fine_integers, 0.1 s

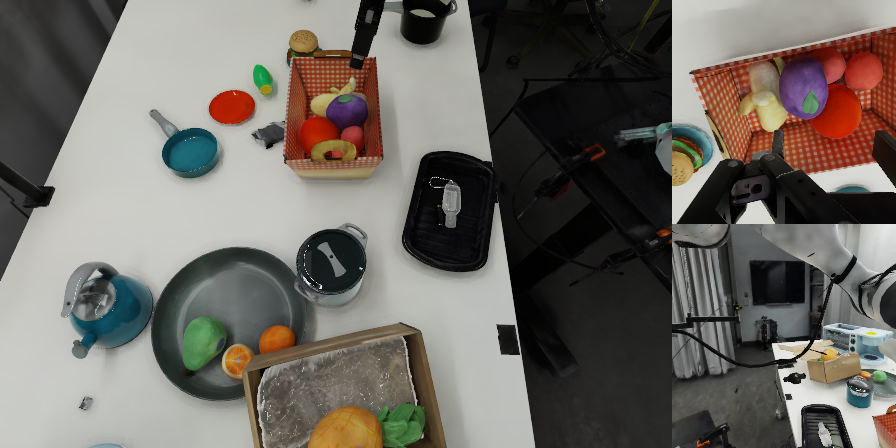R 562 -369 215, 16 -6 -98, 59 81 5, 68. Camera 838 122 677, -19 -41 -89, -90 43 0
56173,-36947,21479,9252,28187,-30,6779

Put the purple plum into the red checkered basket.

done
